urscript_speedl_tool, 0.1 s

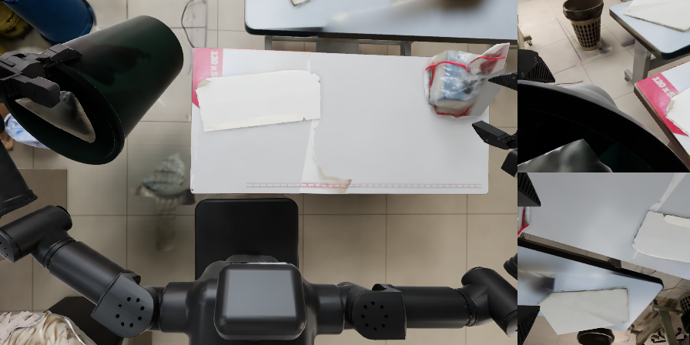R 554 585 173, -21 78 59, -25 -63 74, 108. L -447 720 301, 28 76 59, -32 65 -68, 21. Camera 1754, 6 100 0, 100 -6 0

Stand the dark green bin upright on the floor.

speedl(in_tool([0.000, 0.000, 0.000, 0.00, 0.00, 0.00]), a=5) # right
rq_move(0) # right
speedl(in_tool([0.045, 0.112, 0.073, -0.27, 0.18, 0.28]), a=5) # left
rq_move(255) # left
